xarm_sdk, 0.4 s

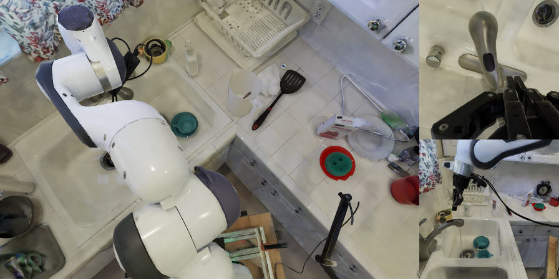R 661 258 298, 16 26 -95, -81 58 2, 6. Camera 198 -41 1003, 28 -5 -96, -15 -99 0
arm.set_servo_cartesian([660.6, 258.1, 298.5, 178.8, 17.5, -125.8])
arm.set_gripper_position(58)

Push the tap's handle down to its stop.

arm.set_servo_cartesian([726.6, 357.5, 312.3, 179.7, 24.1, -128.2])
arm.set_gripper_position(8)
